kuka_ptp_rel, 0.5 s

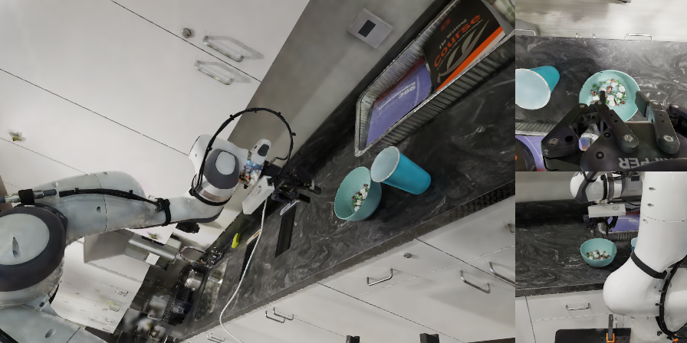R joints 0 10 12 -128 -4 140 7, 543 111 200, 4 0 -100, -11 99 -1, 49. Camera 73 -539 541, 57 80 -21, 24 -40 -88

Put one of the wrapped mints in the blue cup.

PTP_REL {A1 0.24, A2 9.80, A3 -0.23, A4 10.32, A5 -1.91, A6 -1.71, A7 -1.21}
GRIP(50.0)
